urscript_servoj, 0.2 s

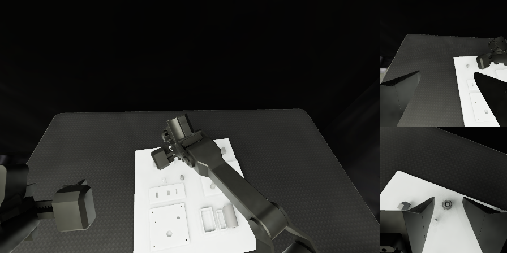R joints 28 143 124 -33 1 0, 561 42 60, 56 28 -78, 46 -89 2, 45. L joints 0 71 75 -45 -1 -1, 354 254 277, 75 2 -66, 3 -100 1, 86. Camera 232 25 602, 61 -6 -79, -7 -100 3
servoj([0.4827, 2.4878, 2.1677, -0.5692, 0.0162, -0.0063]) # right
rq_move(120) # right
servoj([0.0062, 1.2367, 1.3069, -0.7892, -0.0138, -0.0201]) # left
rq_move(0) # left

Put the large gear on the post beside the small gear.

servoj([0.4830, 2.4842, 2.1702, -0.5665, 0.0189, -0.0079]) # right
rq_move(121) # right
